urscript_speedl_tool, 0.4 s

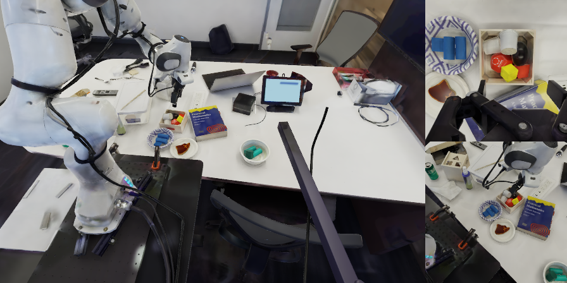R -198 676 890, -21 98 2, 19 2 98, 88. Camera 850, 0 75 66, 100 0 0

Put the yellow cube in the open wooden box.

speedl(in_tool([-0.001, 0.002, 0.000, 0.00, 0.00, 0.00]), a=5)
rq_move(0)
